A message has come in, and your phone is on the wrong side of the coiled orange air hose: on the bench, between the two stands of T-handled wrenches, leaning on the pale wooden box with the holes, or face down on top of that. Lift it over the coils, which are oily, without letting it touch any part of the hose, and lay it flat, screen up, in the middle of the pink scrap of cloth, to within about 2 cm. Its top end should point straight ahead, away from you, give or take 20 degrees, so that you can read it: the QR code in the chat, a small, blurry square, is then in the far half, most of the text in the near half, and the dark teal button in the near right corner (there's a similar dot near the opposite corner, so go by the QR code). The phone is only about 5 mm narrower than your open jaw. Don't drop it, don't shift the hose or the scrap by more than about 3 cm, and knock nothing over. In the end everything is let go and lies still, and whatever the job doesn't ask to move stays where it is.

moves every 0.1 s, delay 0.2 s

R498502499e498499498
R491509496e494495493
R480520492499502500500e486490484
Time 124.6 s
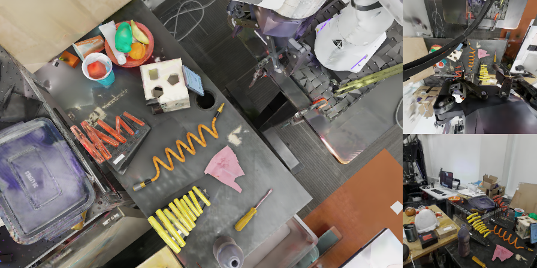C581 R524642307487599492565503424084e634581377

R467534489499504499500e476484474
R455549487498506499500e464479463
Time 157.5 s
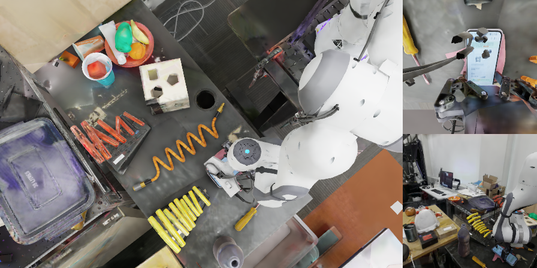C581 R532797271501600500437501578085e568631283

R498503501
R499503502
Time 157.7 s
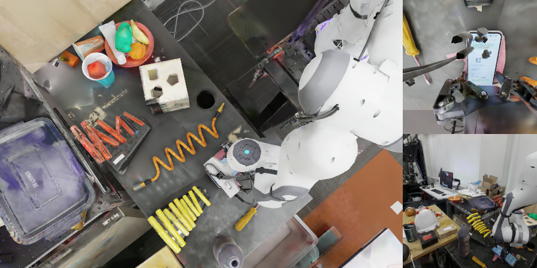C581 R531797270501600499437501578084e568631283

R499503502
R499502502
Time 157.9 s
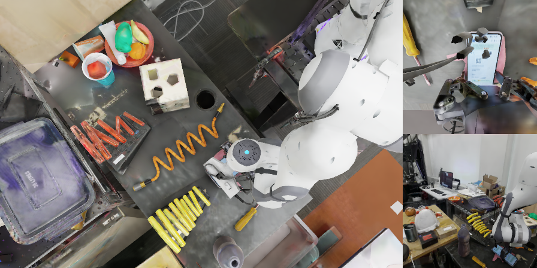C581 R531797270501600500437501578084e568632283

hold
hold
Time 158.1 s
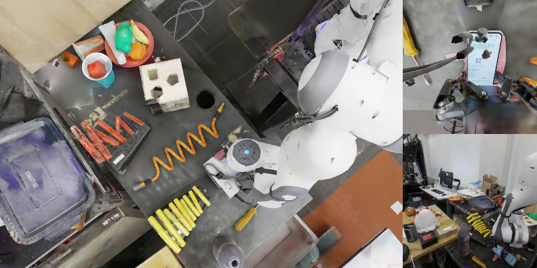C581 R531798270501600500437501578084e568632282

R499487500
R499475500
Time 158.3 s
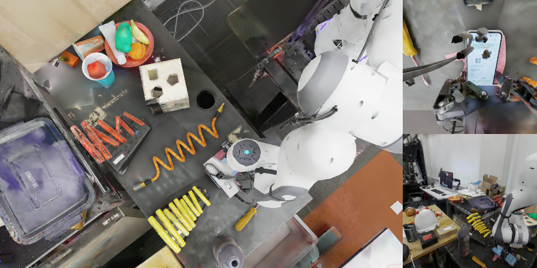C581 R531798270501600500437500578084e567632282

R500458500
R502441500
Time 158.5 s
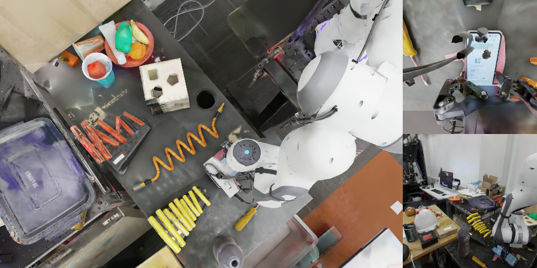C581 R531798270500600500437500578084e568632282

R507430501
R512424502
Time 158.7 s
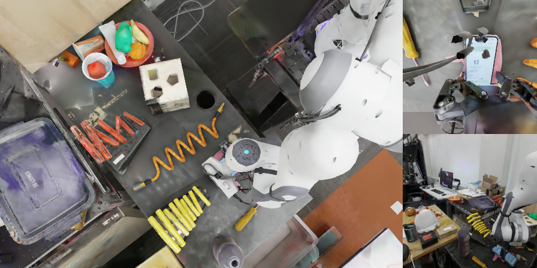C581 R528793270498600500436499577084e570628283

R516440504501501497500
R518459507501502496500
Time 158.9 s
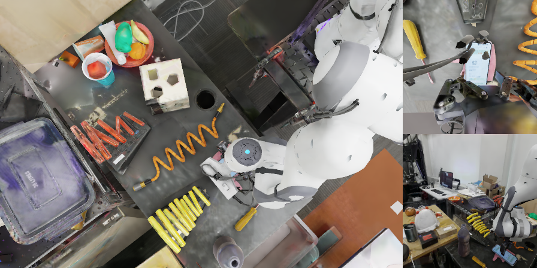C581 R526782268497600499436498577084e575619284

R518477509501502496500
R516489511502501496500
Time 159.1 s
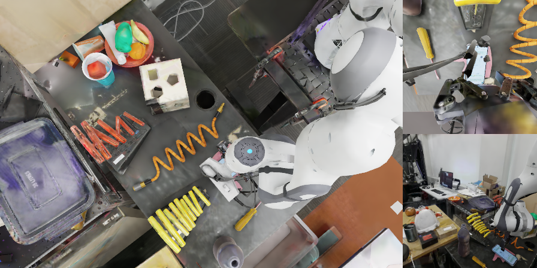C581 R527777268496600498436499577084e577615285

R512493510502501496500
R511493507502501496500
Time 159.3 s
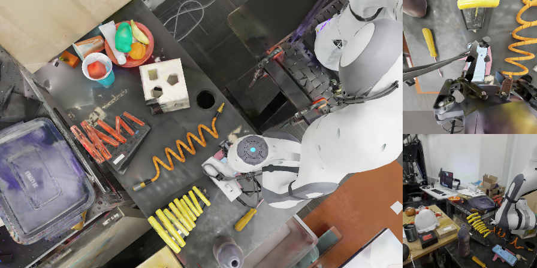C581 R528776269497600499436499577084e578613286

R509492504501501497500
R506492501
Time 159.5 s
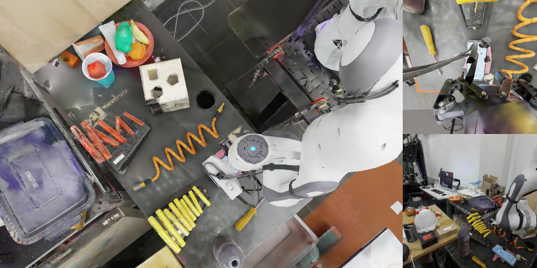C581 R529776270499600500436499577084e578613286

R504494499
R502497499
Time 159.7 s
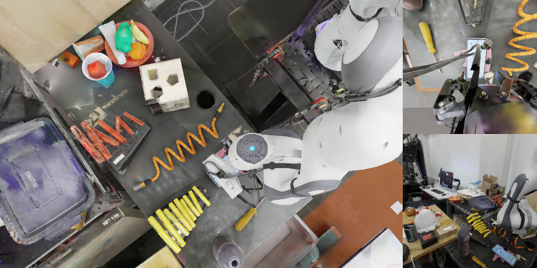C581 R531775271500600500437500577084e579611287

hold
R499502500
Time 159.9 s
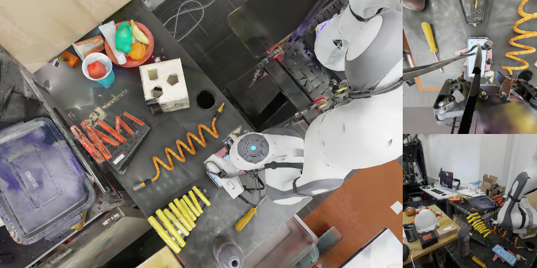C581 R531774270500600500437500577084e579611287

R498503500
R498503500
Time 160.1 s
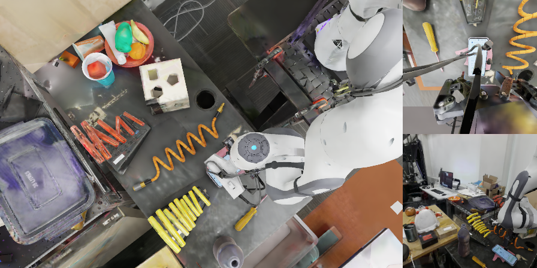C581 R532773270500600500437500577084e579610288

R498503500
R498503500
R498503500
R498503500
R498503500
R498503499
R498503499
R498502499
R498501499
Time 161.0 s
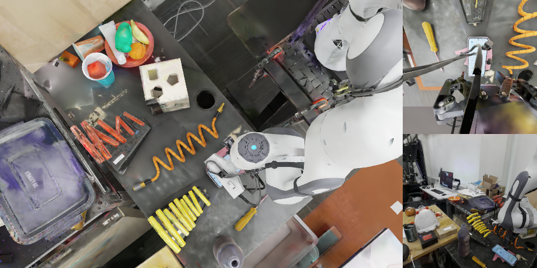C581 R532774271500600500437500577084e579610287

R498501499
hold
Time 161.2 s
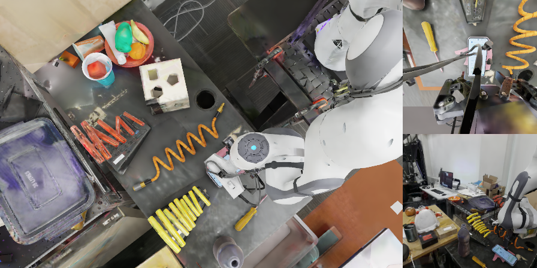C581 R531774271500600500437500577084e579611287

hold
hold
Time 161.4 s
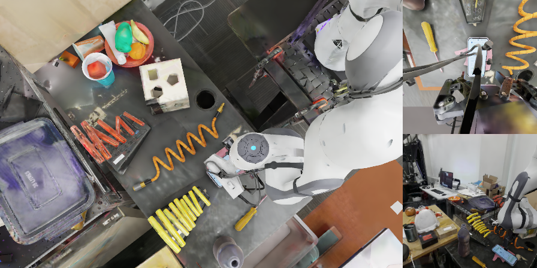C581 R531774270500600500437500577084e579611287

hold
hold
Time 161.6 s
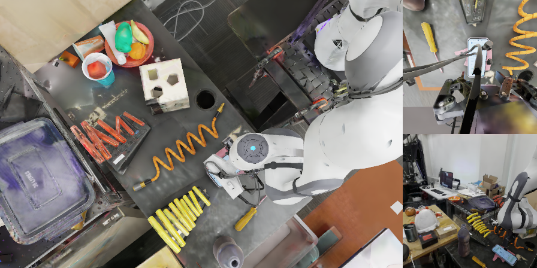C581 R531774270500600500437500577084e579611287

done
